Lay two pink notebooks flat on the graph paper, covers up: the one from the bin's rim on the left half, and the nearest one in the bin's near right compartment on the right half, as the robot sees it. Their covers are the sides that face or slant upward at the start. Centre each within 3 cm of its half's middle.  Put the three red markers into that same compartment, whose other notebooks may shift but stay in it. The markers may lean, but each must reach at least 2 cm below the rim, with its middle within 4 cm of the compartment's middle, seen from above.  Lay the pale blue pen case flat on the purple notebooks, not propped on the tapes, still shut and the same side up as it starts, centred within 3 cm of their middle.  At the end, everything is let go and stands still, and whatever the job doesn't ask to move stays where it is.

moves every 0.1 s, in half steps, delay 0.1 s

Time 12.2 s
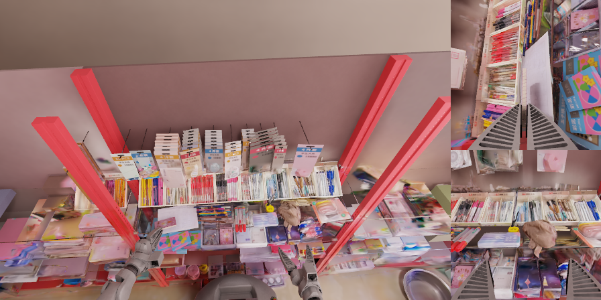C547 R569780362491536593600503509118e557738196 L413784385523540589510590457007e383707233

L475506565500512490493
L485514553500508494493e491512566
L492526544500506498493e495516558
L494512532504502498514
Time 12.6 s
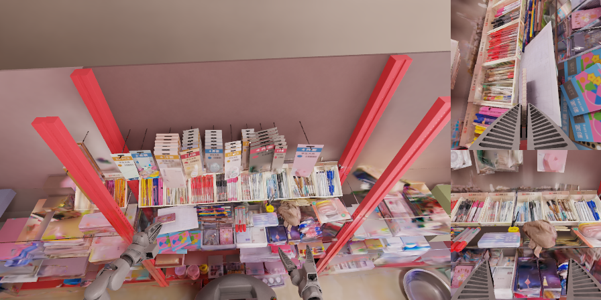C547 R569780362491536593600503509118e557738196 L410790394531541586511588454007e380707246

L495504516504500498513
L496506500502500498520
L494506496500500498511
L491504478500500500506e504526466
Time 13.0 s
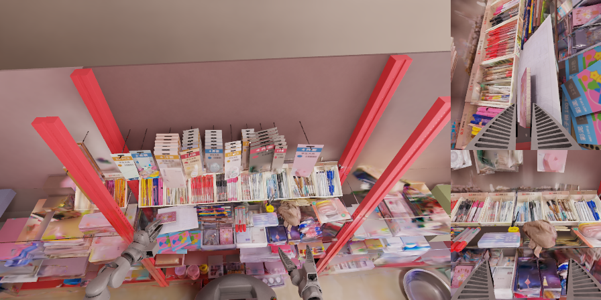C547 R569780362491536593600503509118e557738196 L409792397532539586511589455024e380709249

L486500463e507530446
L484486461
L486482465
L492492466
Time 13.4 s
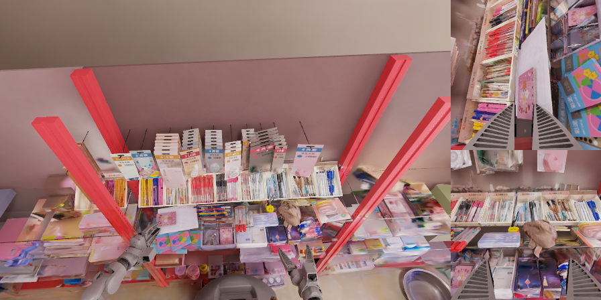C547 R569780362491536593600503509118e557738196 L406791391532539586511589456027e381712242

L493494472
L495496482
L495486482
L493474476
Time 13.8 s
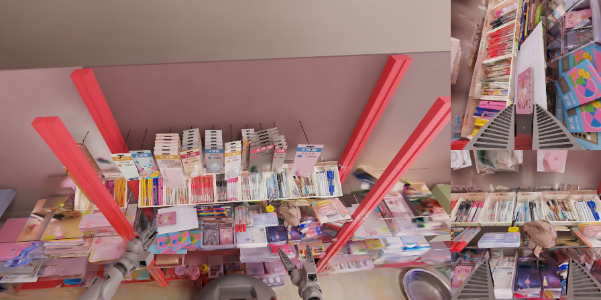C547 R569780362491536593600503509118e557738196 L405789386531540586511589455027e382712237

L497482480
L500496490
hold
hold
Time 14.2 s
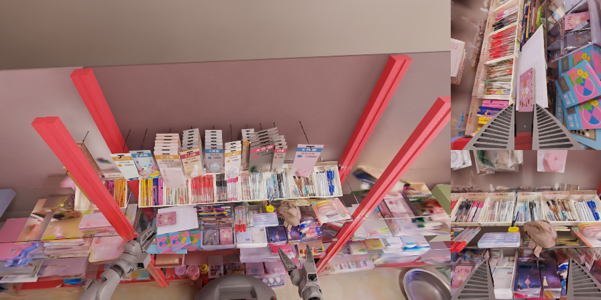C547 R569780362491536593600503509118e557738196 L404787383532540586511589455027e383712233

hold
L514502491498492494505
L529508483495482490505
L541516474491472486510
L550520466489468483508
L554522465489466481511
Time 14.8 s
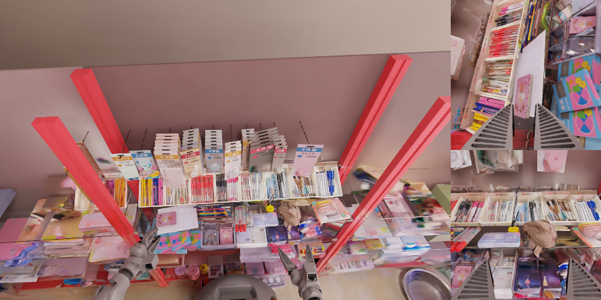C547 R569780362491536593600503509118e557738196 L411789380523541588523586454035e386714227

L554522467491466480508
L557522477495468478512
L559522483497470476509
L534508496501482486505
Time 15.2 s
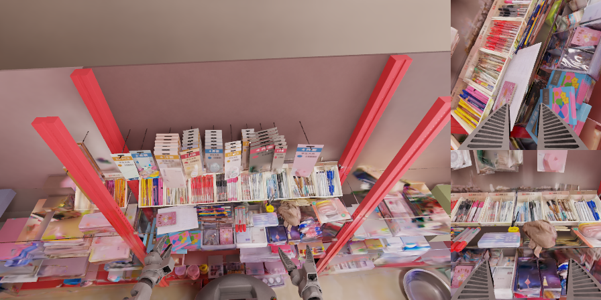C547 R569780362491536593600503509118e557738196 L423795374509545589545578456049e389719223

L534508504503484484508e514550507
L552524501503480476507e520570509
L538510506505484482500
L537510512507486482508
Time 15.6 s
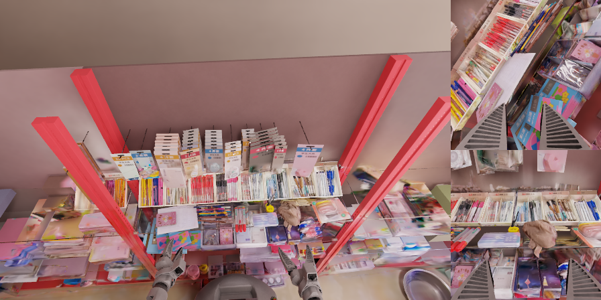C547 R569780362491536593600503509118e557738196 L433799373504543590560571463057e391730224

L552526511507486474507
L539518512507488478500
L537518514507488478508
L552528511507486474508
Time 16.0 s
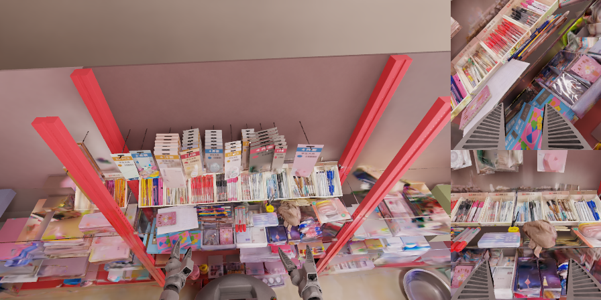C547 R569780362491536593600503509118e557738196 L443803374503539592572563471064e396741226

L542522510505488478500
L539520514507488478507
L551528517507486474506
L545526516505488478500
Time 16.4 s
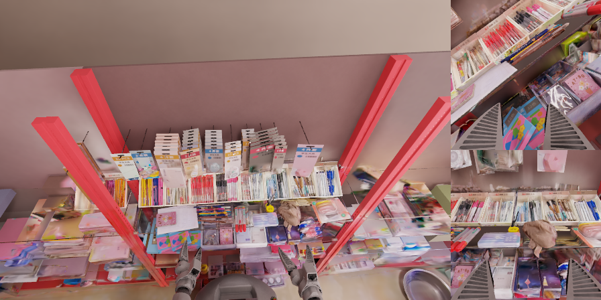C547 R569780362491536593600503509118e557738196 L453808375502535594584551479073e404751226

L543524522507490480506
L551532525507488476506
L549532526507488476500
L548530532505490478505
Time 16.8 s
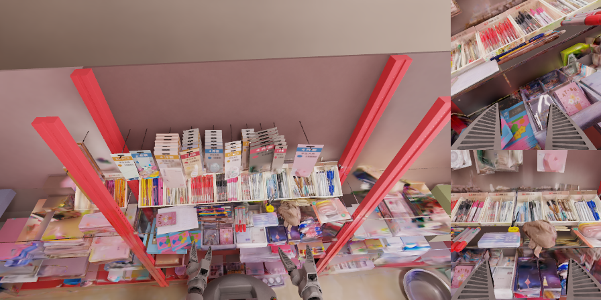C547 R569780362491536593600503509118e557738196 L463814379500531595592538488078e414761229

L550534537505490478505
L552536541507488478500
L533522528505492486500
L531520530505494486500
